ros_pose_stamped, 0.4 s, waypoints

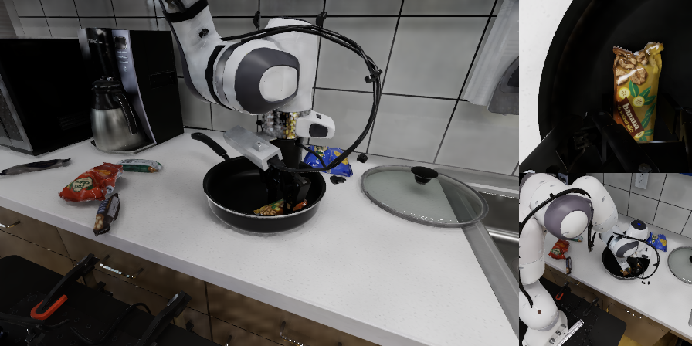R 458 -209 26, 1 0 -100, 58 81 0, 51. Camera 15 -318 347, 83 30 -47, 34 -94 2
pose: {position: {x: 0.4583, y: -0.2095, z: 0.0256}, orientation: {x: 0.306, y: 0.952, z: 0.000, w: 0.003}}
gripper: {position: 0.0506}

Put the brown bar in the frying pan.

pose: {position: {x: 0.4548, y: -0.2046, z: 0.0953}, orientation: {x: 0.300, y: 0.954, z: -0.001, w: -0.001}}
gripper: {position: 0.0499}
